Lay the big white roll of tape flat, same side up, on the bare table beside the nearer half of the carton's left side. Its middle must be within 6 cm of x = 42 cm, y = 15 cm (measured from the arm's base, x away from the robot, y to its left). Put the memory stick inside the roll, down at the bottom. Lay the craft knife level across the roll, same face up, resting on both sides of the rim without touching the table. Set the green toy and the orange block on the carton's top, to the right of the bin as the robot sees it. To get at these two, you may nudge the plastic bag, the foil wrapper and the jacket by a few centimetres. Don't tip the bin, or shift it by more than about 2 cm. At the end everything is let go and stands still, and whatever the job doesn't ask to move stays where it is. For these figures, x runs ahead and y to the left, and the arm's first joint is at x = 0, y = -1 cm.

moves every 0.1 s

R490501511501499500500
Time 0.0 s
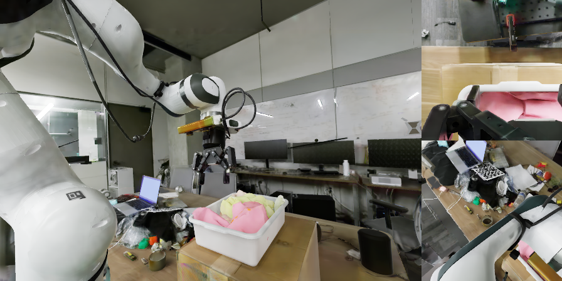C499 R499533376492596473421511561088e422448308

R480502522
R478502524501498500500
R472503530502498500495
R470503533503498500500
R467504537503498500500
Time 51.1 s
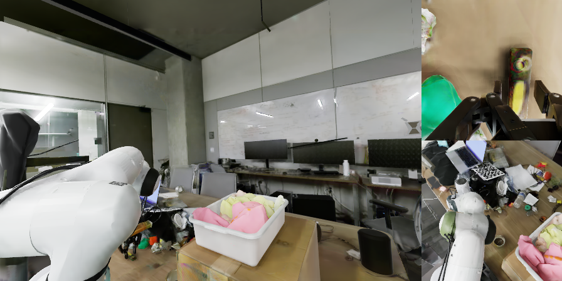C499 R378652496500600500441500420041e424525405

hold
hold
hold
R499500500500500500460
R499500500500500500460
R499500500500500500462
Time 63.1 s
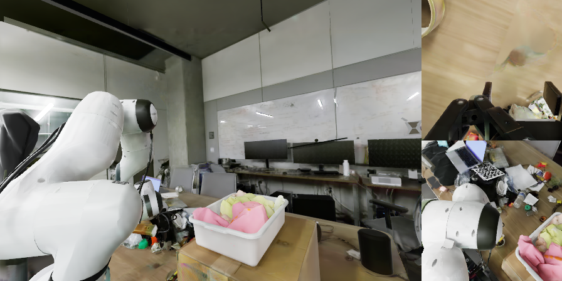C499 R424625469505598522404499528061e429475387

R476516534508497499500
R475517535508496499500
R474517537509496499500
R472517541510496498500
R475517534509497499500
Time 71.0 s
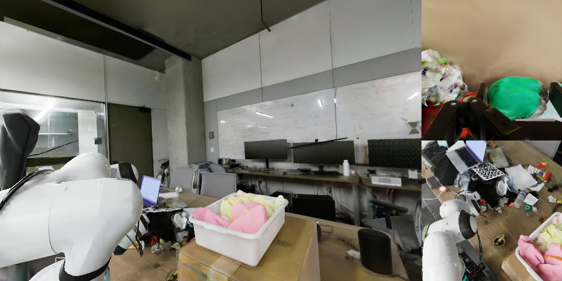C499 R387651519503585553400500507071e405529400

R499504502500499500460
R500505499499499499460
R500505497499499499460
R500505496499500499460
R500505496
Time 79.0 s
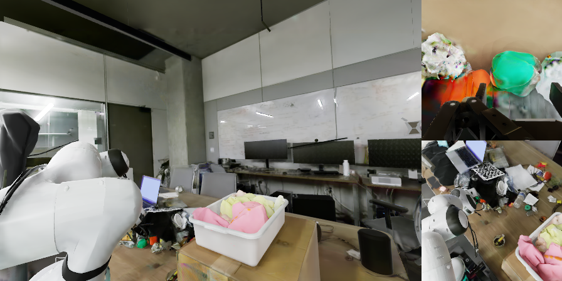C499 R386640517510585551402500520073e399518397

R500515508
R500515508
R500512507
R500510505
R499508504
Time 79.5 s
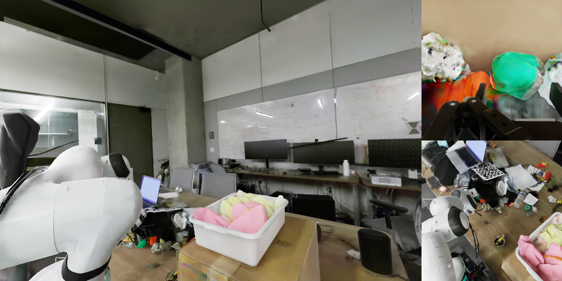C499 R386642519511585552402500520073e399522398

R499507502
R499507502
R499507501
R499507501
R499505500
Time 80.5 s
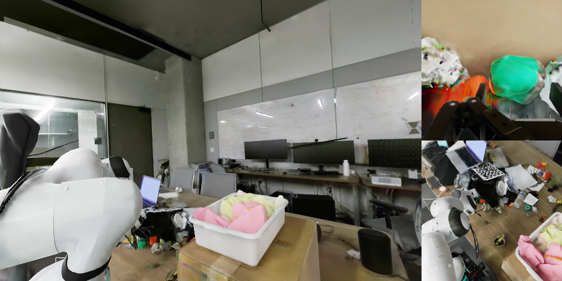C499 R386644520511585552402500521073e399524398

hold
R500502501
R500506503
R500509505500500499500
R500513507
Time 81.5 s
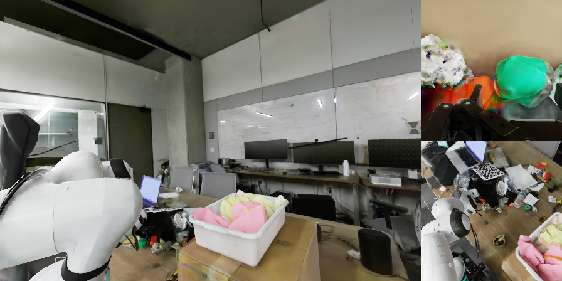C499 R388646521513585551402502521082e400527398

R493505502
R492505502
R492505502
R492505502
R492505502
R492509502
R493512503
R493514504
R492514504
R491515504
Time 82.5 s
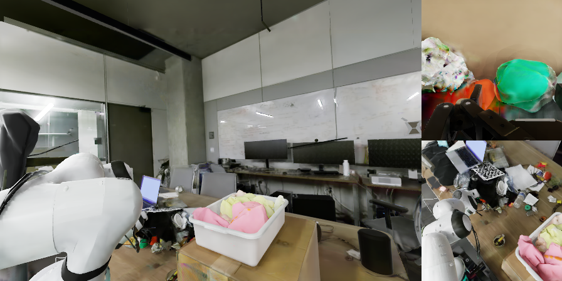C499 R389648521513585551402503521082e400529398

R490515503
R490515503
R490514502
R491512502
R492509501
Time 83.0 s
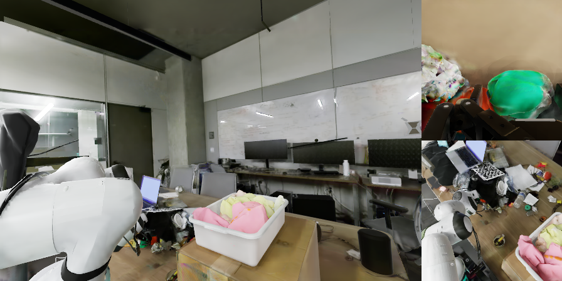C499 R388651522513585551402503521082e401533399

R494505502
R495502503
R496501503
R497501502
R497500502
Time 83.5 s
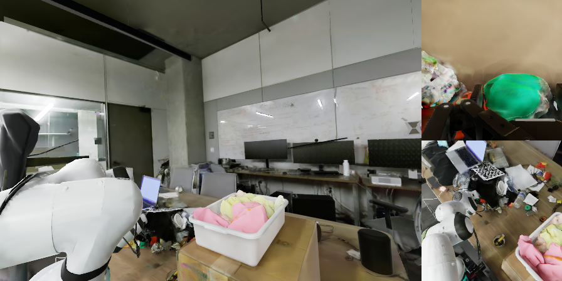C499 R387652522512585551402501521082e402534399

R498500502
R498500501
hold
hold
hold
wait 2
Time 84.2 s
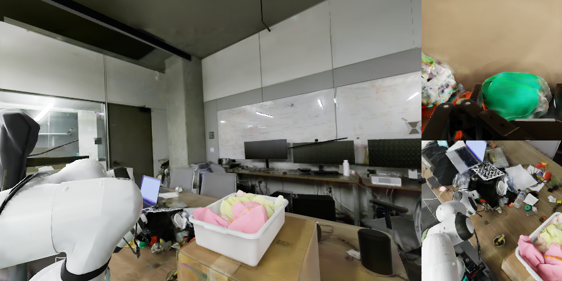C499 R386652522511585551402500521082e402535399

R500500500500500499460
R500500500500500499460
R500500499500500499460
R500500499500500499460
R500500499500500499460
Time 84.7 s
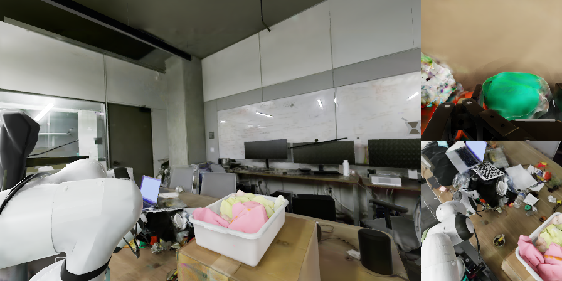C499 R386652523511585551402500520080e402535399

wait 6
R502500500
R502500500
R502500500
R502500500
hold
hold
hold
hold
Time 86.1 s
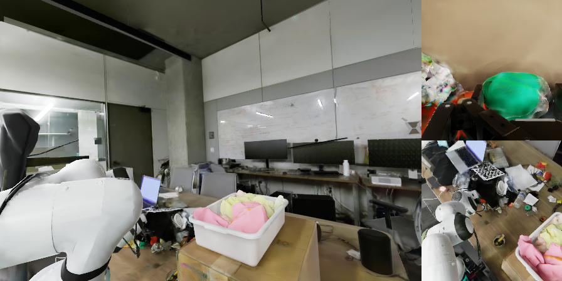C499 R386652522512585551402501520080e402535399

R500500495
R499500491
R498500488
R498500488
R498500486
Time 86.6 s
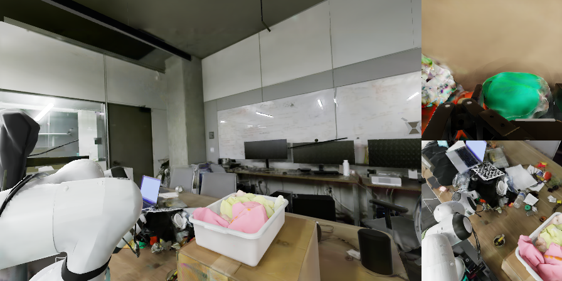C499 R386652522513584552402502521080e400534398

R498500484
R498500481
R498499480
R499499481
R500499484
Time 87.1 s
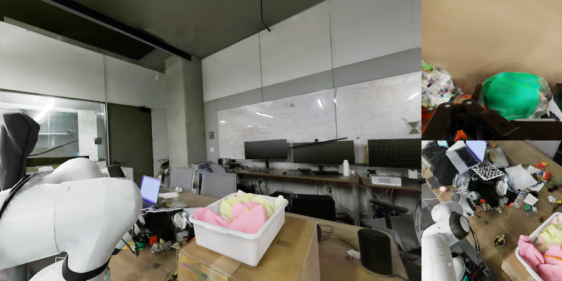C499 R385652520513584552402502521080e398533397

R501499486
R502499488
R502499489
R502499490
R502499491
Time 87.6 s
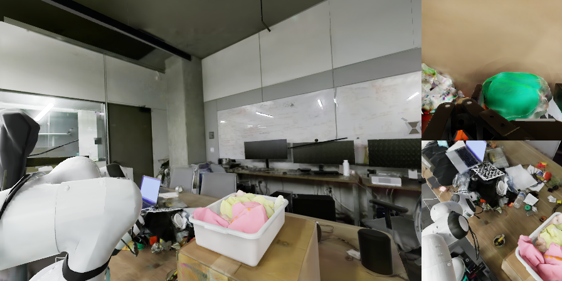C499 R384652518512584552402501521080e397532397

R502499493
R502499496
R501499498
hold
hold
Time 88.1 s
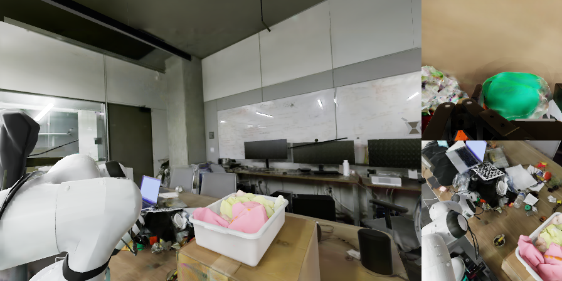C499 R385652516512585551402501521080e397529397

R499501502
R499502502
R500501502
R500501502
R500501502
R500501502
R500501502
R500501502
R500501502
R500501502
R499501502
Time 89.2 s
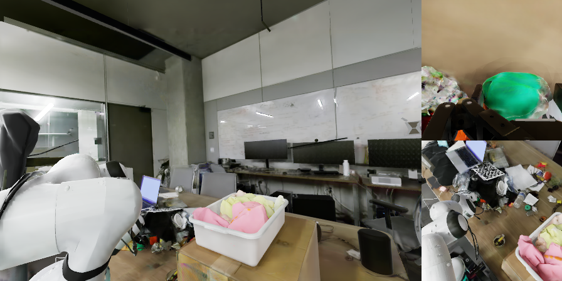C499 R385652516512585551402501521080e397529397

R499501502
R499501501
R500502501
R500502501
R500502500
hold
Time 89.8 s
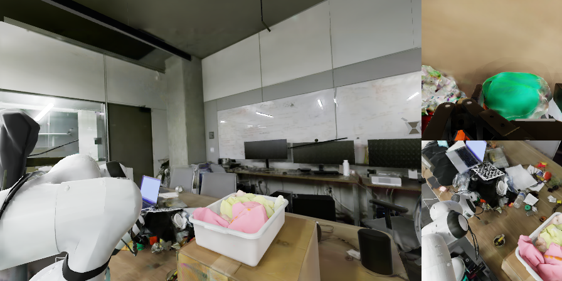C499 R385652516512585551402501520080e397529397

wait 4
R503493498
R504487496
R505477490
R505468483
R508451470
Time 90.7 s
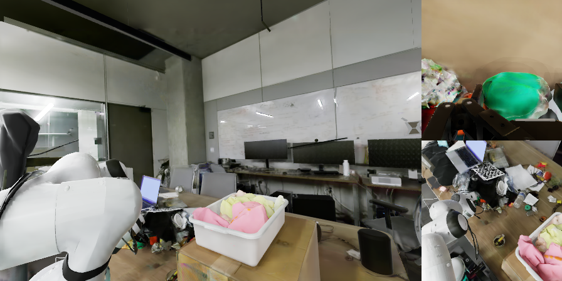C499 R385649517511584552402500520080e397526397

R511438457
R523429453496500500490
R522443457495500500490
R533442459493499500490
R542442463492498501490
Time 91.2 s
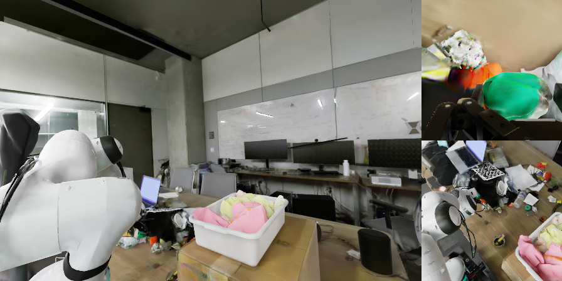C499 R391630510512585552402502519080e397505393

R551439465491497502490
R556435468490497502490
R542449471491497502490
R539448471491497502490
R538448469490497501490
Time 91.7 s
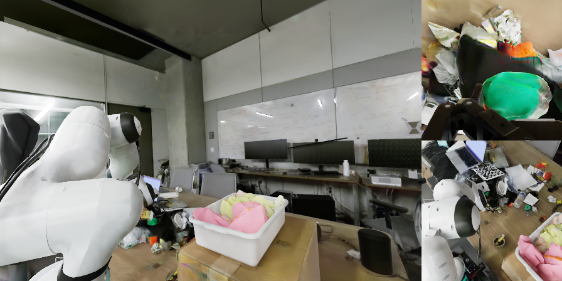C499 R410611507509589545401501516080e415484391

R543444469490496501490
R550438470490496501490
R554435470490496501490
R555436470490496502490
R552437469489496502490
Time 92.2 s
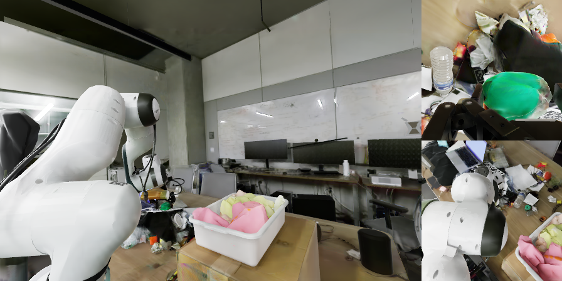C499 R431589503507593537401503511080e433470382

R549440469489496502490
R547442469490496502490
R547444469490496503490
R549446470490496503490
R551448471490496503490
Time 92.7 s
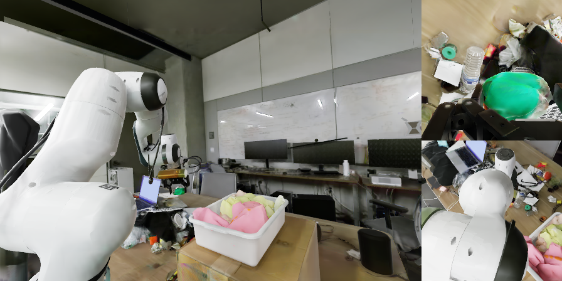C499 R452568496505596527400503506080e443460370

R552450471490496503490
R545459473492497503490
R538467475493497503490
R532473477493497503490
R520482482495498504490
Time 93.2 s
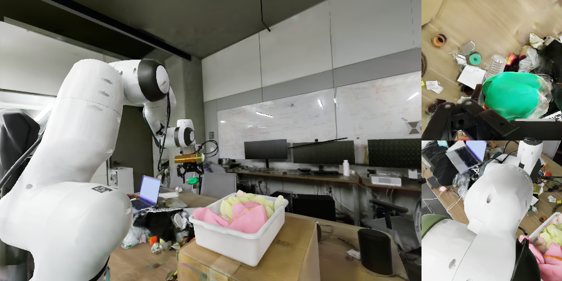C499 R472553489504598518400504501080e446457363

R521483482497498504490
R524483480498498504490
R529481477498497503490
R524483479499498503490
R525483478501498503490
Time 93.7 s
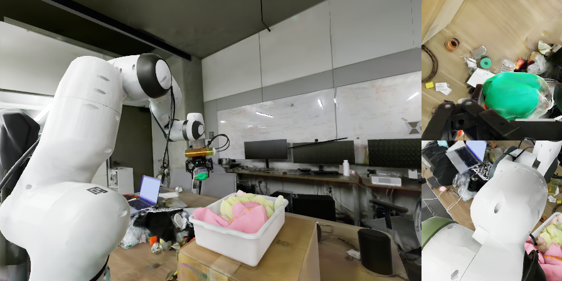C499 R484548484502599517400503498080e449456360

R525484476502497504490
R529484473503496504490
R523488474503497504490
R524490472503497503490
R524491470503497503490
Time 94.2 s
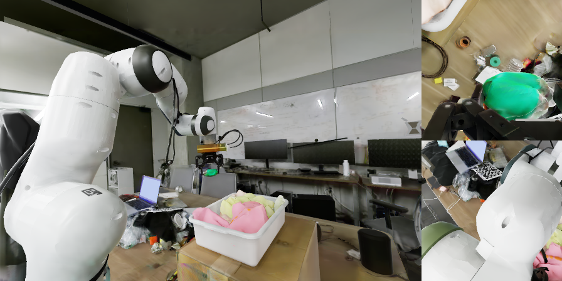C499 R497542478500598520400502493080e451454356

R527491468504497503490
R521493472503498503490
R522494470504498503490
R523495470504497503490
R526495467505497504490
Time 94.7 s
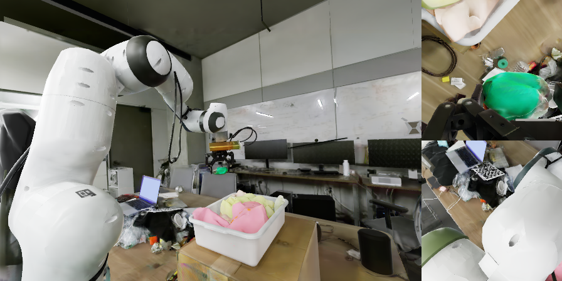C499 R510540470498597524401501489080e452453352

R521496472504498503490
R522497471504498503490
R522498470505497503490
R525498468505497503490
R520498471504498503490
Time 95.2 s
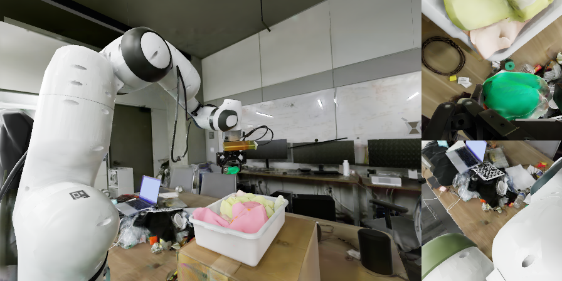C499 R523539461496596528401501485080e454452349

R521498471504498503490
R520499471505497504490
R524499469505497504490
R519499473504497503490
R521499473504497503490
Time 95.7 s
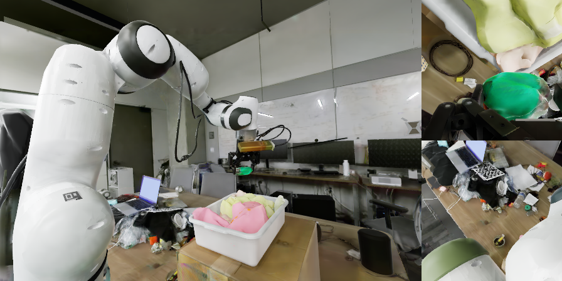C499 R535538452494595532402501481080e456452347

R522498474505497503490
R526498473506497504490
R522498478505498504490
R525498478505498504490
R527499480505497503490
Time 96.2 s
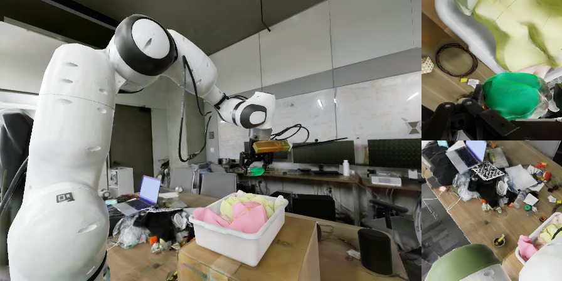C499 R545538442492593535403500477080e458452345

R532499479506496503490
R527500484505497503490
R529500483505497504490
R530500483505497504490
R534500481506497504490
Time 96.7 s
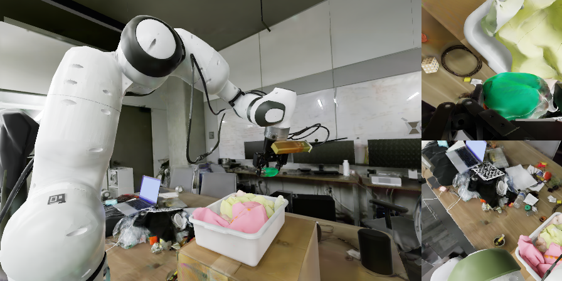C499 R558537432489591539404500473080e464454344

R529500485505498503490
R531501484506497503490
R531501484506497503490
R535501481506496503490
R530501485506497503490
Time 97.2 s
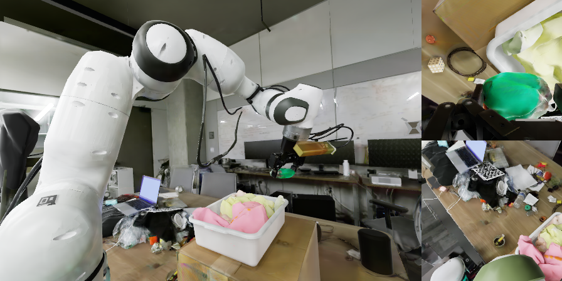C499 R570538423487589543405501469080e471458344

R531505484506496503490
R531509484507496503490
R534512482508495504490
R529511487507496503490
R524521489506497503490
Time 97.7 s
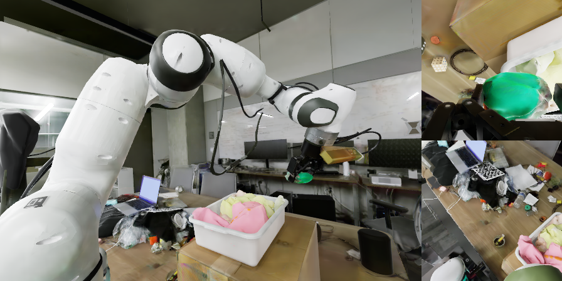C499 R581541414483587547407501464080e481463344

R518530492504499502490
R515538494503499502490
R510530497503500502490
R505533501
R501536504
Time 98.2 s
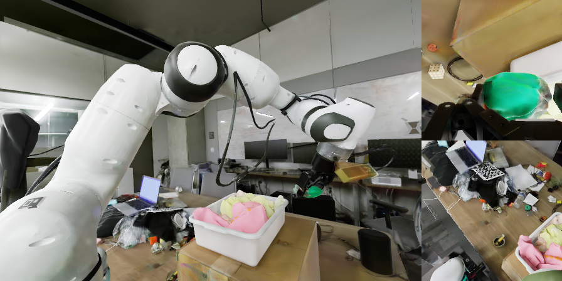C499 R585552410480586547408499462080e487468344

R496542506
R494537506
R490540507
R488541508
R486543508
